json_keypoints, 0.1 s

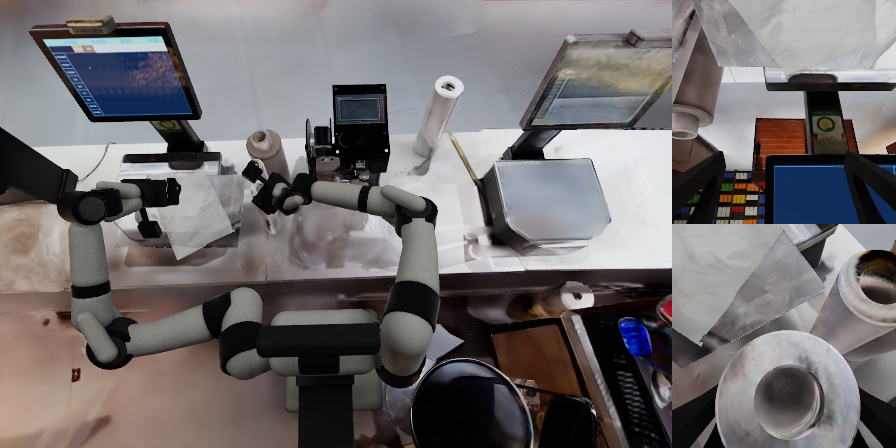R 436 191 275, 35 58 -73, 86 -52 -1, 63. L 394 423 405, 57 0 -82, -1 100 0, 81. Camera -15 -30 1208, 35 0 -94, -2 -100 -1
{"right": {"points": [394.5, 120.5, 363.4, 400.6, 212.1, 275.7, 471.4, 169.2, 274.9]}, "left": {"points": [325.6, 422.9, 504.0, 393.6, 473.6, 405.4, 394.3, 373.0, 405.4]}}

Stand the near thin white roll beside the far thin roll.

{"right": {"points": [395.3, 122.8, 359.4, 407.0, 211.9, 272.7, 466.4, 176.8, 272.1]}, "left": {"points": [325.6, 422.9, 504.0, 393.6, 473.7, 405.3, 394.3, 372.9, 405.4]}}
